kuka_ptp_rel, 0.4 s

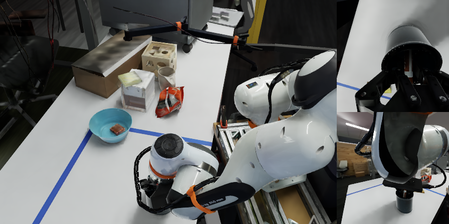R joints 102 49 -63 -157 71 153 53, -21 340 77, 33 5 -94, -17 98 -1, 31. Camera -671 390 987, 74 -9 -66, -12 -99 0

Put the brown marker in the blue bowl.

PTP_REL {A1 0.00, A2 0.04, A3 -0.06, A4 0.05, A5 -0.08, A6 -0.06, A7 0.02}
GRIP(31.2)
